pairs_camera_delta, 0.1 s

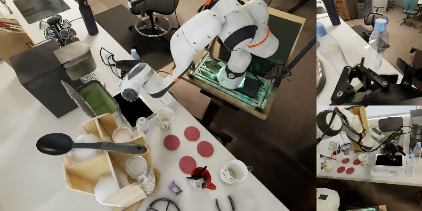R -140 -221 1045, -5 -52 86, 100 -5 3, 87. Camera 923, 0 -52 -85

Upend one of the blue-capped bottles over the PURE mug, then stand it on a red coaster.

position x=-3 y=-3 z=-2 rotation rx=+0.5 ry=+0.4 rz=-0.2
